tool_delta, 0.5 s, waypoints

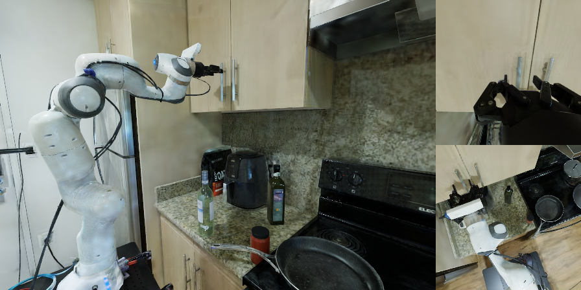R 1 -239 1078, 75 -3 66, 66 0 -75, 72. Camera 550, 0 14 99, 100 2 0

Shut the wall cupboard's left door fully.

R522499442497497499515
